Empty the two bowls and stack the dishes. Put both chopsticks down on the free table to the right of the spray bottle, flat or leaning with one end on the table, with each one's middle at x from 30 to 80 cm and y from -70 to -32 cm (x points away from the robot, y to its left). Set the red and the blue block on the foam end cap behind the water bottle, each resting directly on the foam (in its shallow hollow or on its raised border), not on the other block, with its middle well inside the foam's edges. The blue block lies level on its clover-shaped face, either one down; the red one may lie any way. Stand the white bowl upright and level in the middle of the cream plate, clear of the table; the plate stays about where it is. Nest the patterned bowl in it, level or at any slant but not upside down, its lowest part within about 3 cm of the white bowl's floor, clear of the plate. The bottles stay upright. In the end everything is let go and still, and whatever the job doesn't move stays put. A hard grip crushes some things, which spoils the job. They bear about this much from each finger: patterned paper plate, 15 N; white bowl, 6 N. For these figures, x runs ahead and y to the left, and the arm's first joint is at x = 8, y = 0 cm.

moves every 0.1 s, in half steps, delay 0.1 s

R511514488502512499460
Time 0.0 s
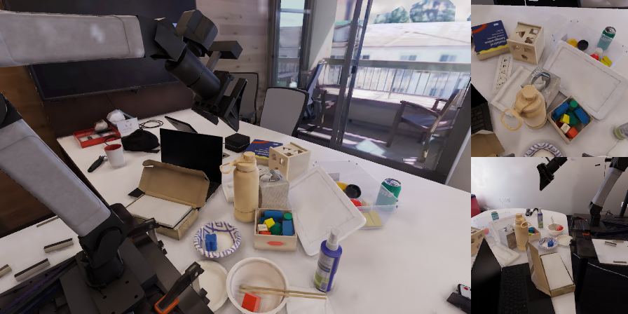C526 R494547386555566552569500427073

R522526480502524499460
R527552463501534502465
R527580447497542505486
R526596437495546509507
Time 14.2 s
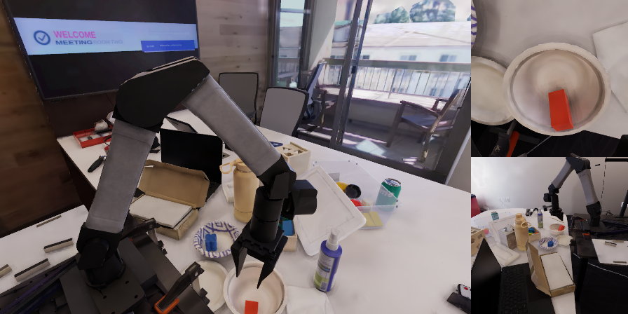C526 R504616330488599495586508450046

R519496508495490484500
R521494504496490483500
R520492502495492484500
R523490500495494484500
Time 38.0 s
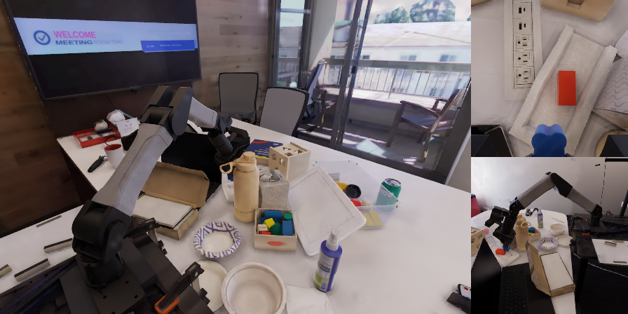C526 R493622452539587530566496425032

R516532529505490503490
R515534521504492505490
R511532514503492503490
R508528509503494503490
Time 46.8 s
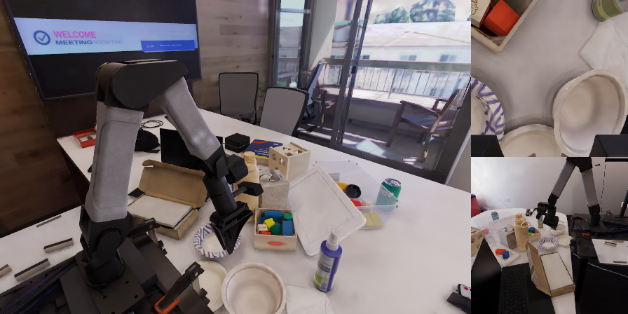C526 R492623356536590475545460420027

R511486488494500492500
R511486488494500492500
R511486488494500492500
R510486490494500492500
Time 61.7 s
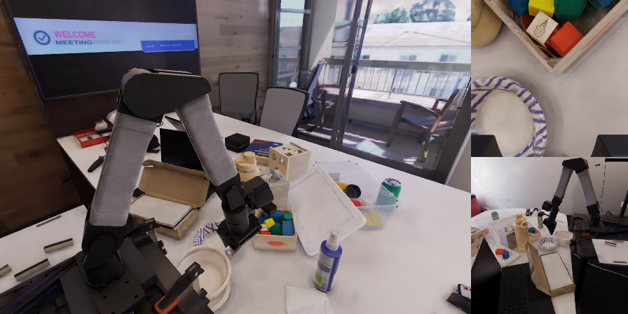C526 R494634365511593534562521424029

R512532524
R504526517499504498500
R499516511
R496512508
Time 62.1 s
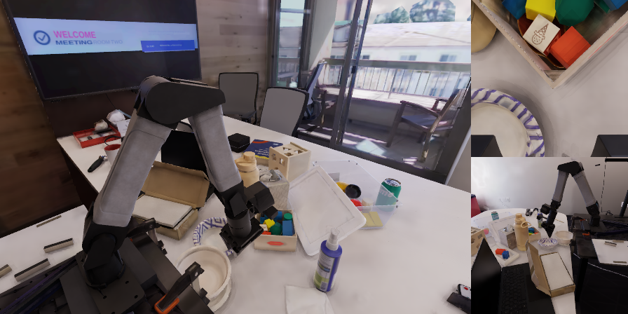C526 R496639368512593535562521424029

R494508505
R494508502
R494506502497504503479
R493506501497502503479
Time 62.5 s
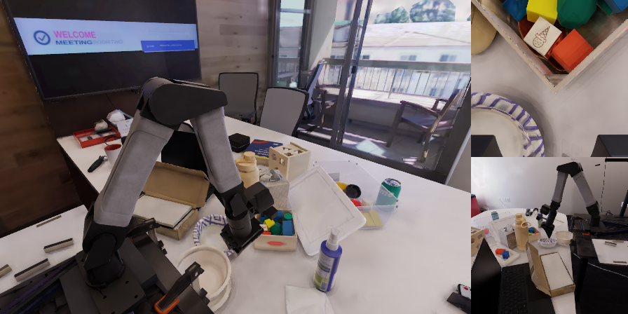C526 R496640369512593536562521425023

R491504502497502503490
R491504502497502503508
R483488504492502509500
R475472507489502514500
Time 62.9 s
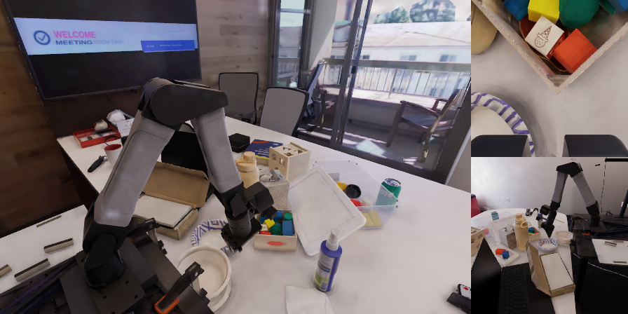C526 R496640370512593536562521425004

R498446510490500510500
R518422509492498506500
R528406487497488500500
R529402472499480496500
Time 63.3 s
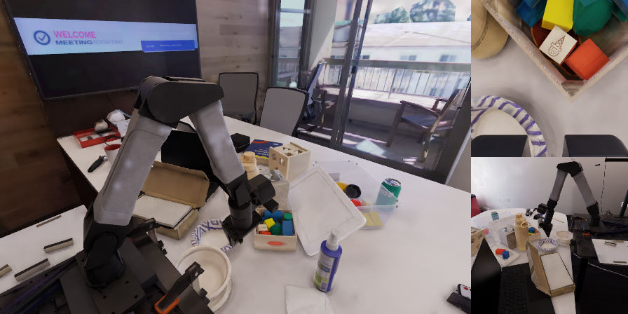C526 R497635373508594534562522425004

R502418442499470498500
R477436418497468503500
R457450409498464507500
R444458409499462506500
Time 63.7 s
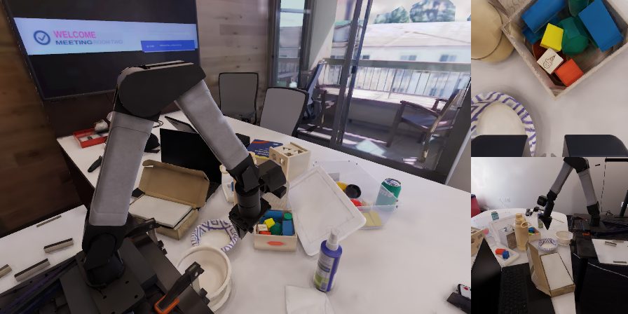C526 R502623368510593535570518431004

R434468409499460508500
R433476415499462508500
R444482437501470507500
R449490446502474506500
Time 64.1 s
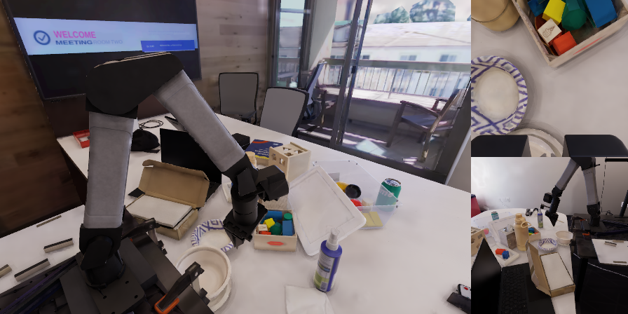C526 R498619355505594535579518442004

R453494455504476505500
R456496456504478505500
R460494460503482503500
R463496471503484503500
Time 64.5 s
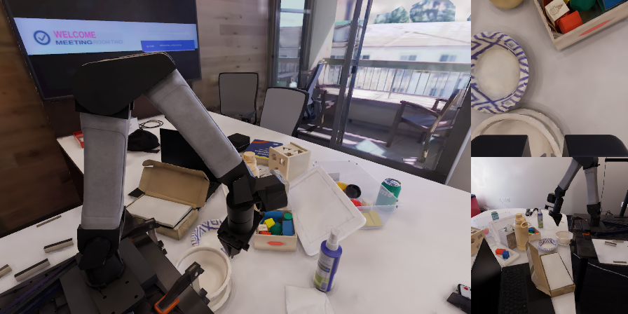C526 R495620349501594535584518449004

R465498477503486503500
R468500480504488505500
R468502480502490506500
R466504481502490506500
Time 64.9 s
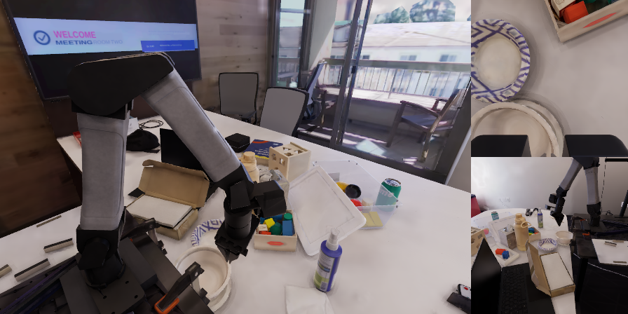C526 R494621346500594535586518453004

R465506482503490507500
R465504485502492509500
R467502488503494507500
R467502491502496509500
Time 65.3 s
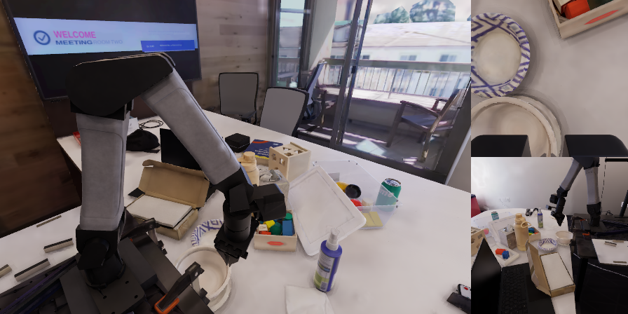C526 R494621345500594535588517455004

R467502491502498509500
R467502491502498509500
R468502492502498509500
R472500494501498507500
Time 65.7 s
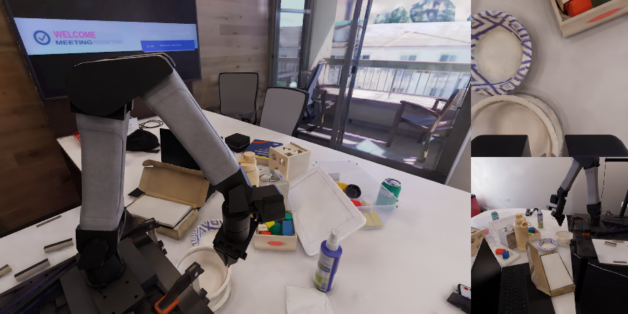C526 R492622344498594535588518456004

R485496497
R494494499
R500494500
R503494500
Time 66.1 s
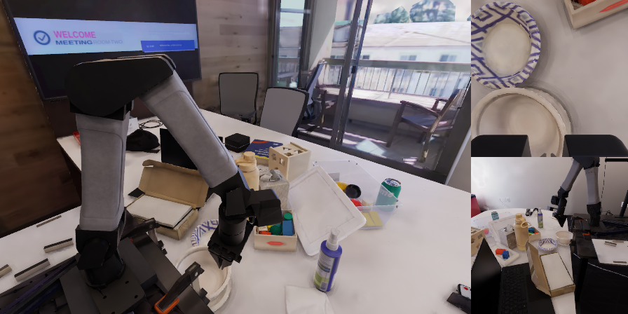C526 R489622343495593535588521457004

R504496499
hold
hold
hold
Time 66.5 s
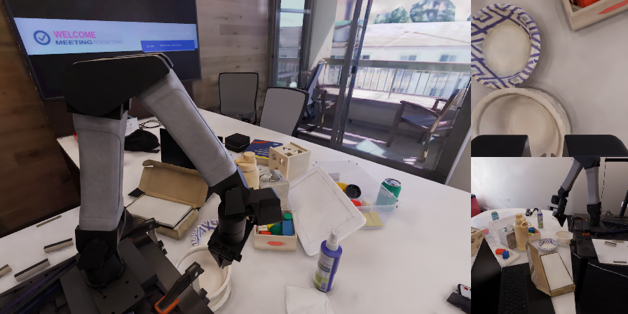C526 R489621343496593536588521457004

hold
R512506524502510499523
R521510548502520499523
R527518571500524497513
R532526590502524496500
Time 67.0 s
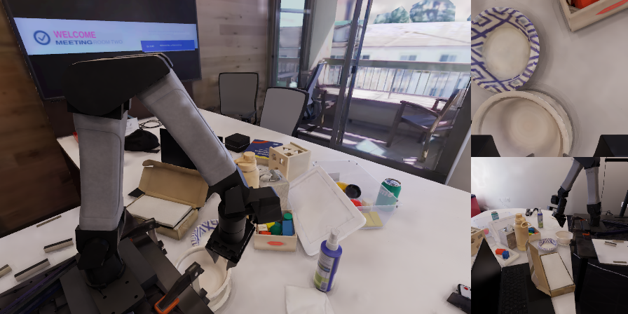C526 R489621346496593536586521454030

R539532595502524496500
R548532597502526493500
R557534595501524489500
R556538594501520489500
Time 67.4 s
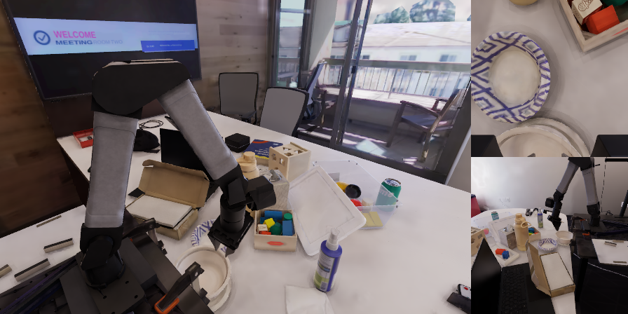C526 R489625358496593537582524448028

R549546579500518490500
R543550566498516491500
R539538545497512490500
R537538537498510488500
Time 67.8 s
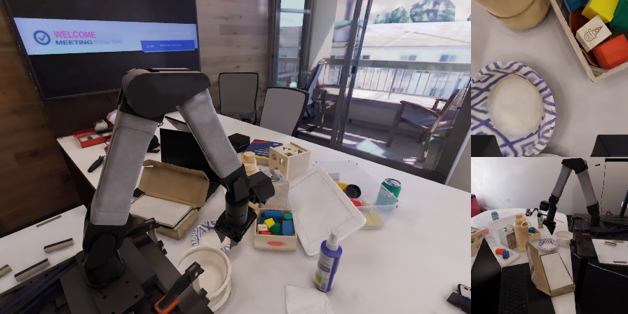C526 R491631369497593537580524445028

R536536532498508488500
R532540530500506490500
R530538530498506491500
R529530526498504491500
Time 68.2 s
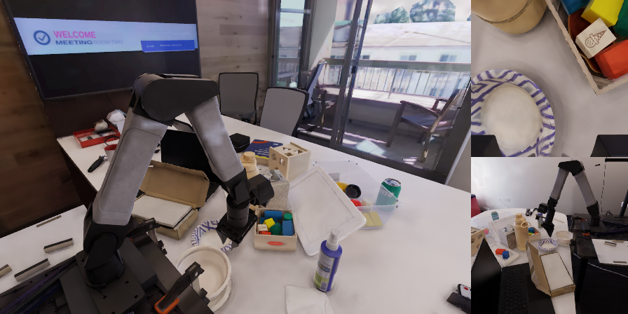C526 R492635371498593537579524443028

R530526524500504490500
R529526523500504490500
R526530523498504491500
R523532522497504493500
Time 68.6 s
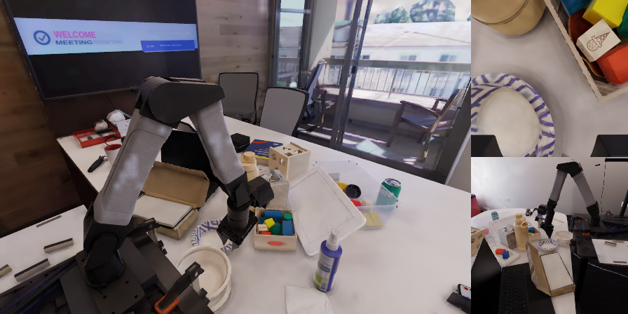C526 R492637372498593537579524443028

R523530522498504491500
R526524520498504491500
R527518517498504491500
R527516517498504491500
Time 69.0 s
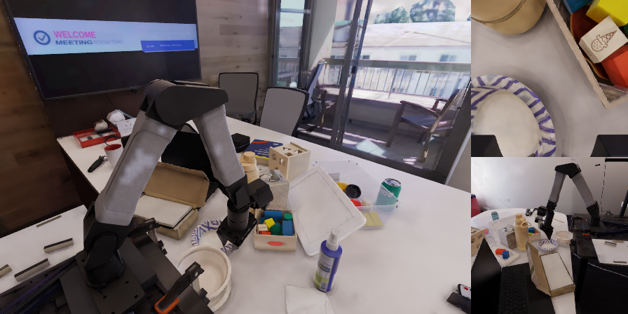C526 R492640373498593537579524443028

R525516515498504491500
R524516514498504491500
R519512513498502491500
R513506510
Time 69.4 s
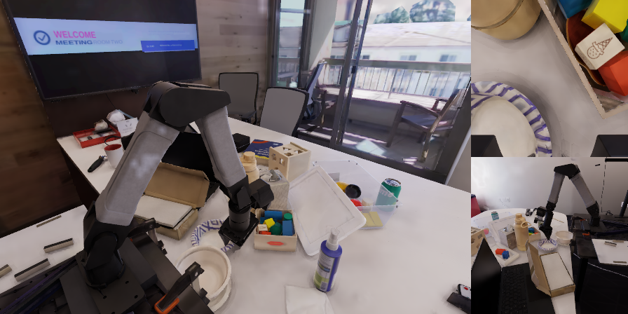C526 R494641374500593536579522443028

R508502504
R506502501
hold
R497502497
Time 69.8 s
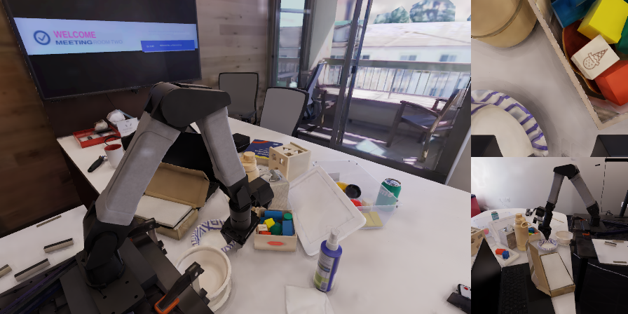C526 R496641375503593536579520442028

R497500497
hold
hold
R496502501500500503493
R494504502500500503493
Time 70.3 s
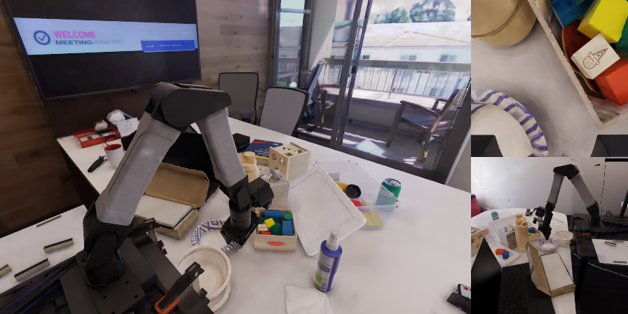C526 R496642375503593536579520442026

R494504502500500503483
R494502502500500503490
R496500501501500502493
R496500501
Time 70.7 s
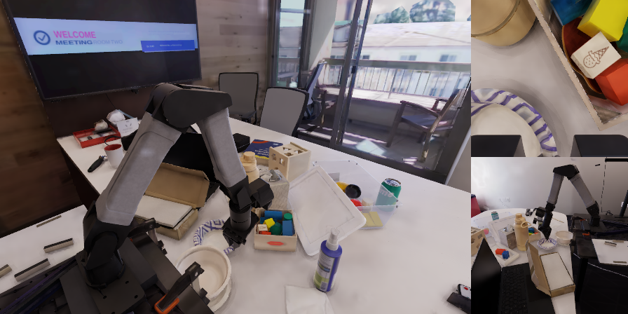C526 R495642375503593536579520442009

R496500501
R496500501
R496500501
R496500501
R496500501
R496500501
R496500501
R496500501
R496500501
R496500501
R496500501
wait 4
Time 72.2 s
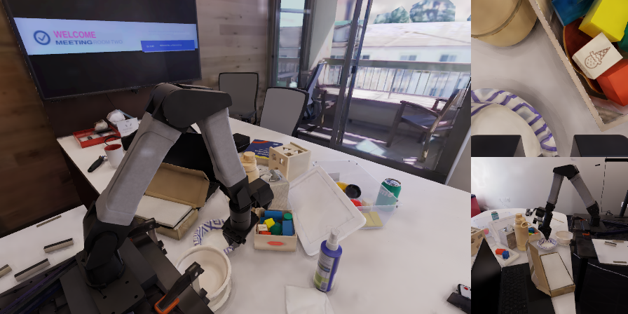C526 R495642376502593536579521442009

hold
R501484507498504501500
R503468516498510501500
R509468524500520500500
R520468528500528497500
R521472516497528497500
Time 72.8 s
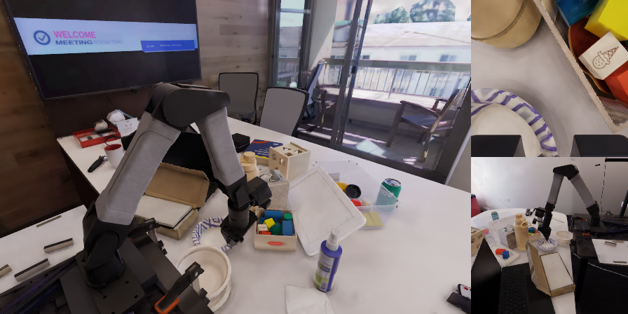C526 R493642378501593536576523439009

R522476508496526495500
R513456484495508497500
R502436465493492498500
R500402440496474495500
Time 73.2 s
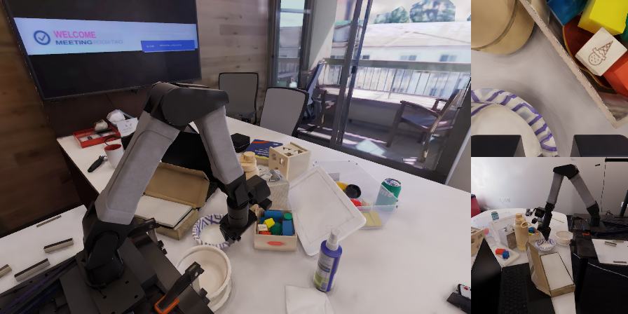C526 R492640379502593536570524433009

R497382423496458495500
R495396406499454496500
R489418401499452496500
R474452395497456500500
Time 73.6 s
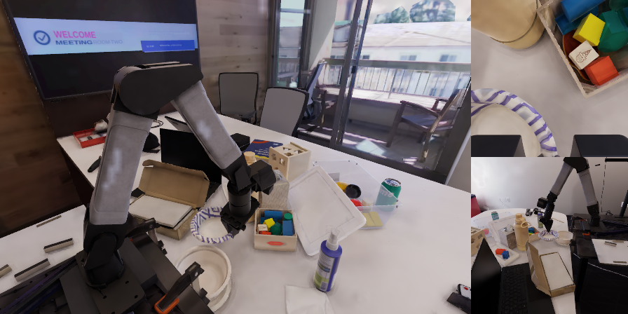C526 R496624371503593538580520444009

R462476397495462504500
R467486421495470504500
R474490436497476503500
R482490450500478500500
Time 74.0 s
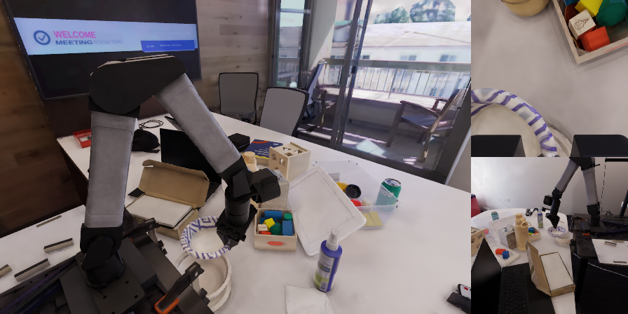C526 R492622357497593536587520455009

R485490450500484500500
R488490453500486500500
R490490462499488498500
R490490469499488498500
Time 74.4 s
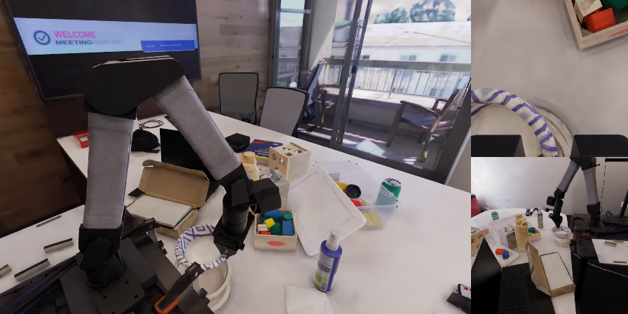C526 R491623351494593536589521460009

R490490472500490500500
R492490471500492500500
R492490471500494500500
R489492470500494500500
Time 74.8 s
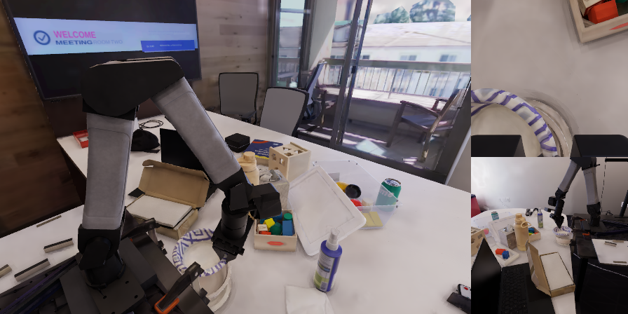C526 R490624348494593536590521462009

R490490478
R492488484
R496486488
R496486488
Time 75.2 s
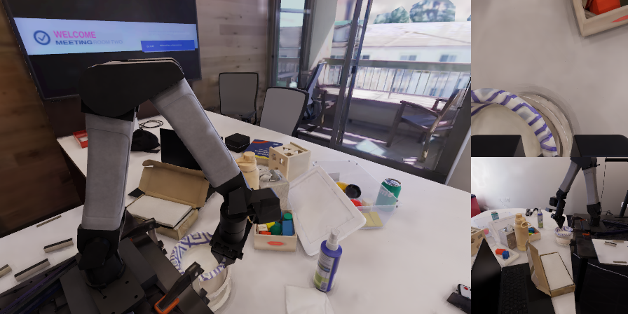C526 R489624346493593536591521464009

R495488491
R495492494
R495496497
R496500498
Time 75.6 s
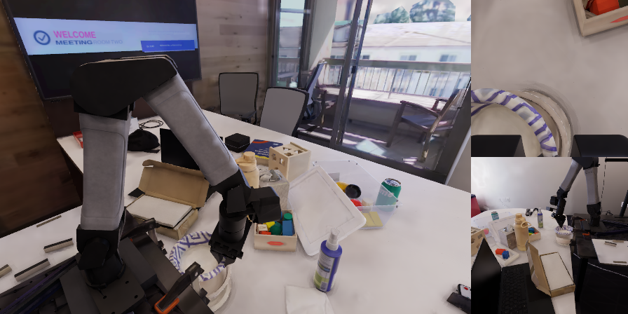C526 R489622345493593536591520465009

hold
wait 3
R517508499497502490500
R532518498496502480500
R532528495493502475500
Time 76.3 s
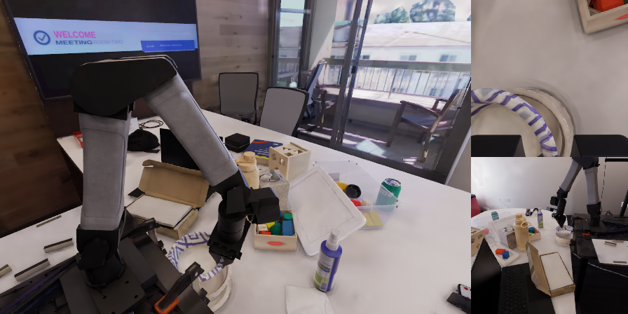C526 R488623345492593536591521465009

R533532493492502471500
R529532492489502473500
R526530491490502475500
R526522494491502479500
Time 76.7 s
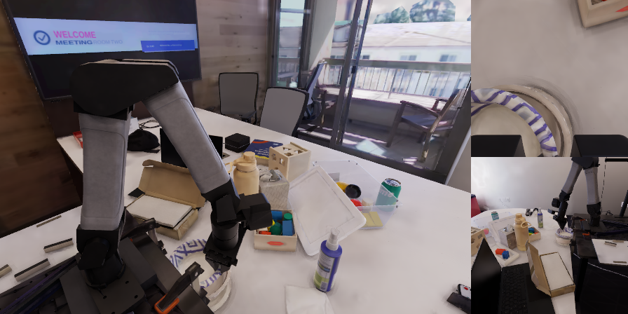C526 R487627344498594534592514465009

R524516498492502484500
R521510501493502488500
R518510500494502489500
R514510499494502492500
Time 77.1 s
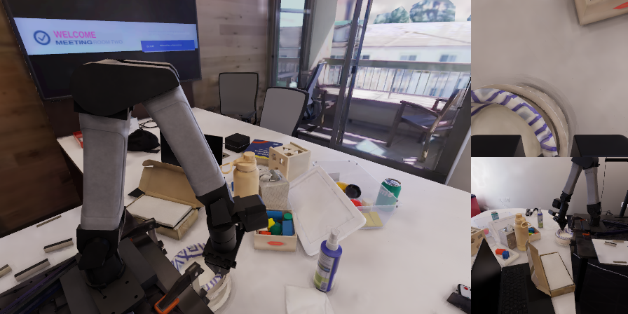C526 R488629343502594533593510465009

R512508498494502492500
R513508500495502494517
R513508500495502494517
R499490496495500504512
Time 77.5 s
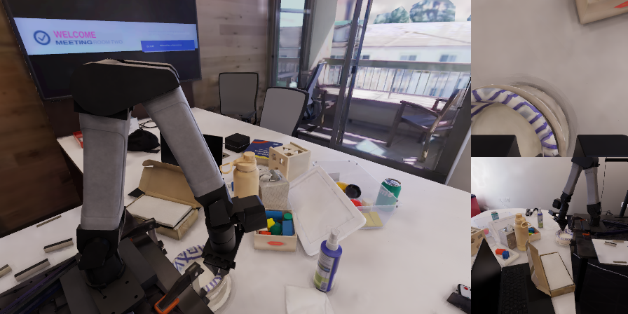C526 R487629343503595533593510465021

R481476490496498514500
R486448486498500517500
R501424486500500516500
R524408488505500509500
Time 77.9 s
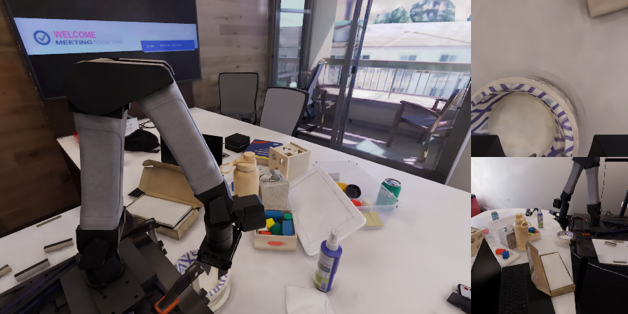C526 R484626342497595531592514465026

R530404489508500509500
R517416489509498511500
R504426492509498514500
R492452496506496513500
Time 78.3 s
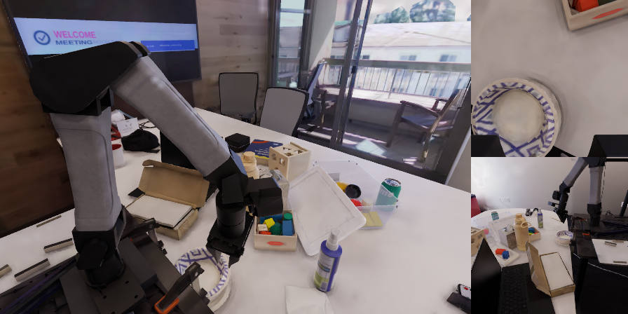C526 R491613339498594533592515463026

R490470500505496509500
R493482503503496507500
R501486504
R507486505
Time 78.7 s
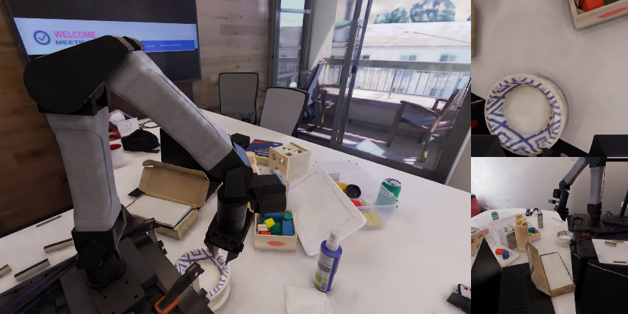C526 R489610339493594534591520464026

R512488506
R514490504
R510494502
R503498500
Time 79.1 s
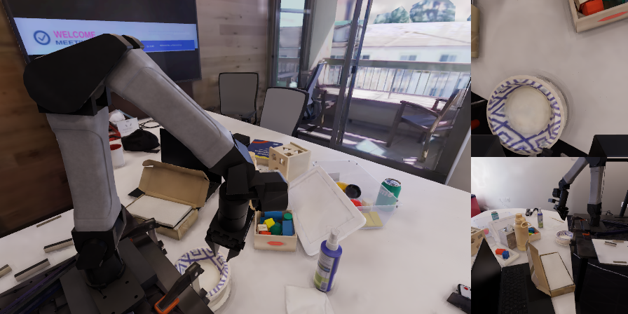C526 R490608339493593535591520465026

hold
hold
hold
hold
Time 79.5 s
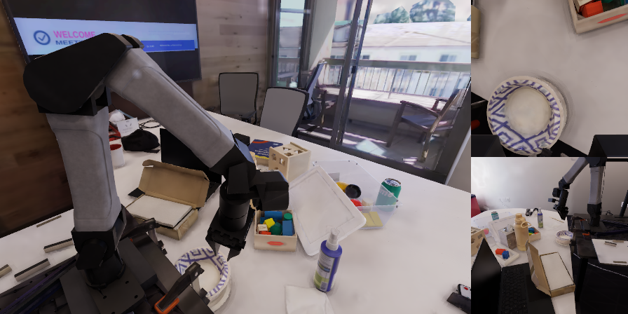C526 R490608339493593535591521465026

hold
hold
hold
hold
